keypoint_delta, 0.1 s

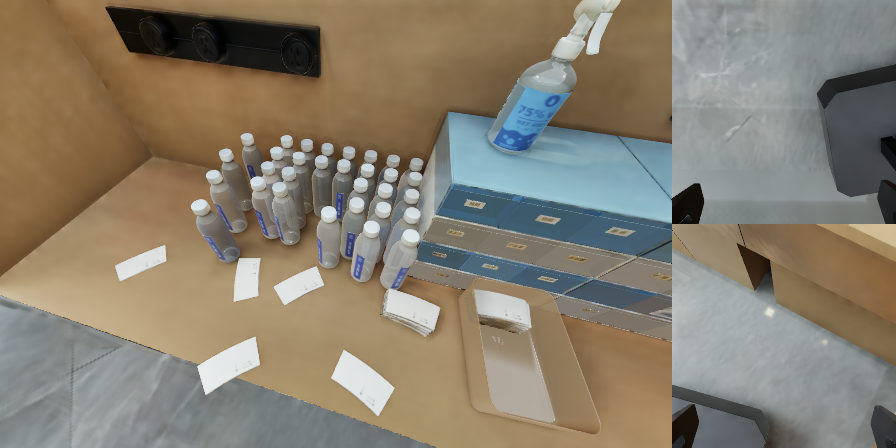R 247 425 -323, -13 82 56, 97 0 23, 94. L -474 441 -274, 0 100 1, 97 0 -23, 94. Base. Camera 571, 2 78 62, 100 -3 0

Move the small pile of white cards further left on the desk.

R500500500496500499504500501 L500500500505500499496500501 B510503497
